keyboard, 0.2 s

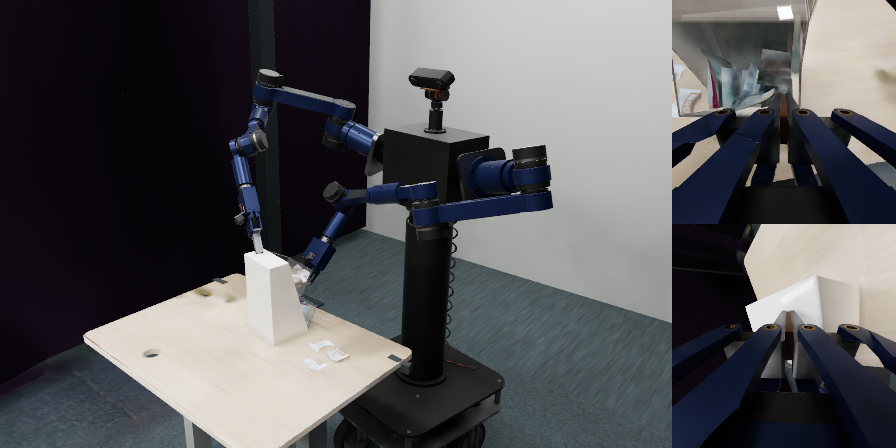R -226 658 1596, 25 76 -60, -29 65 71, 0. L -130 838 1676, -53 73 -44, -63 0 77, 0. Base. Camera 923, 0 34 94, 100 0 0

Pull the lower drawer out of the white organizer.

L> d16 w13
